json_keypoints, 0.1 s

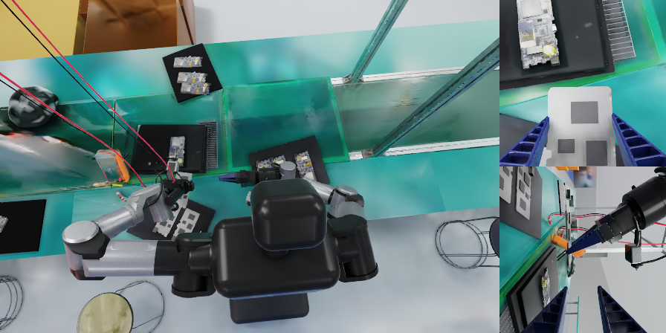R 309 160 171, 0 100 0, -1 0 100, 35. L 325 329 146, 52 -10 -85, -18 -98 1, 71. Camera 0 55 1288, 30 -2 -95, -9 -100 -1
{"right": {"points": [309.2, 40.0, 170.9, 308.9, 160.0, 143.3, 308.6, 160.0, 198.4]}, "left": {"points": [261.7, 341.6, 247.2, 316.3, 284.6, 146.0, 332.8, 374.0, 145.4]}}

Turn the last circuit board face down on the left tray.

{"right": {"points": [309.3, 39.9, 171.0, 309.0, 159.9, 142.7, 308.7, 159.9, 199.1]}, "left": {"points": [251.9, 378.7, 234.9, 307.3, 339.0, 133.0, 319.5, 388.0, 133.0]}}
